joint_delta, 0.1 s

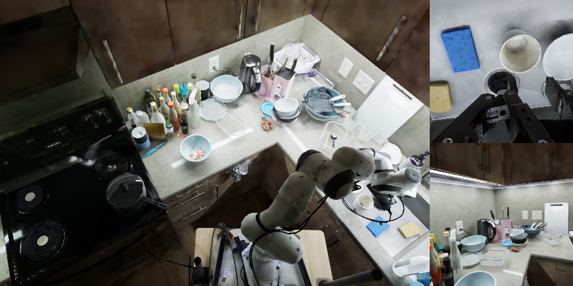R joints -32 37 -39 -105 40 137 -25, 271 -621 99, 12 -10 -99, 91 40 7, 38. Camera -256 219 1456, 53 0 -85, 1 -100 0

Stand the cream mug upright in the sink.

R500497500498500498500499
